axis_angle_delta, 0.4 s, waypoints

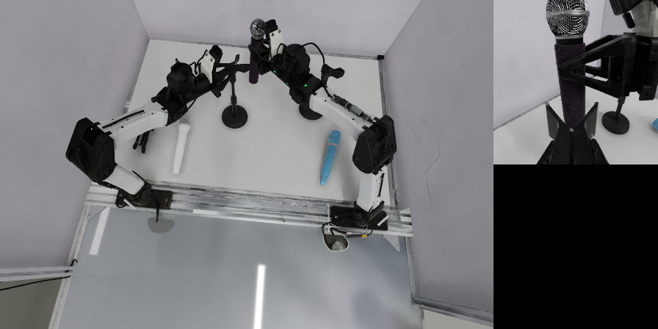R 466 30 328, 73 67 -10, -67 74 10, 42. L 386 107 302, 69 -72 -9, -72 -70 1, 26. Camera -195 9 986, 35 2 -94, 9 -100 1

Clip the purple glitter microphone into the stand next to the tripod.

right position: -0.3 0.3 1.8; rotation: 0.54 -0.79 0.27 3.9; gripper: 0.0
left gripper: 0.0
